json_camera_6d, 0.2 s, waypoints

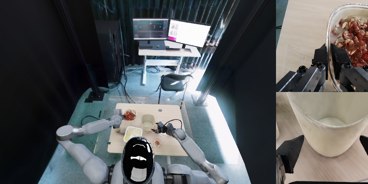R 160 351 1267, -64 -1 77, 64 -56 53, 83. L -157 243 1284, 9 3 100, 99 -14 -8, 10. Camera 1262, 0 -68 -73
{"right": {"position": [0.160, 0.351, 1.267], "rotation": [-0.426, -0.826, -0.370, 0.636, -0.564, 0.526], "gripper": 0.083}, "left": {"position": [-0.157, 0.243, 1.284], "rotation": [-0.138, -0.989, 0.046, 0.987, -0.141, -0.079], "gripper": 0.010}}

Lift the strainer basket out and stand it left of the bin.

{"right": {"position": [0.178, 0.349, 1.225], "rotation": [-0.549, -0.767, -0.332, 0.544, -0.629, 0.554], "gripper": 0.082}, "left": {"position": [-0.162, 0.287, 1.331], "rotation": [-0.141, -0.989, 0.054, 0.986, -0.145, -0.079], "gripper": 0.000}}
